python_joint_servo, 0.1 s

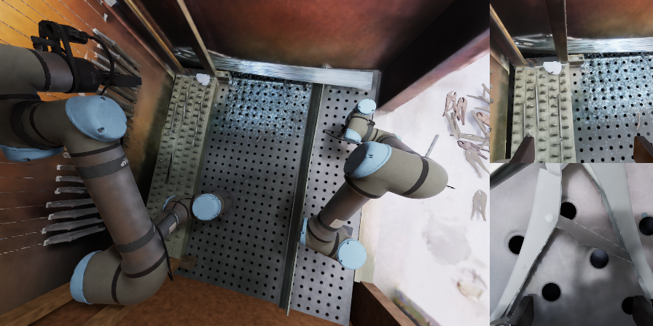R joints 83 -45 102 -149 -97 -249, 630 -293 23, -1 -14 -99, -88 47 -6, 88. L joints 109 -107 78 -87 -97 16, 370 546 718, 48 0 -88, 2 -100 1, 87. Camera 186 61 1165, 7 17 -98, 27 -95 -14
right.servo_j([1.451, -0.786, 1.777, -2.598, -1.691, -4.344])
right.gripper.move(0.088)
left.servo_j([1.902, -1.872, 1.362, -1.520, -1.702, 0.274])
left.gripper.move(0.087)

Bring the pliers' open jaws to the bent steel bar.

right.servo_j([1.457, -0.799, 1.773, -2.580, -1.692, -4.338])
right.gripper.move(0.087)
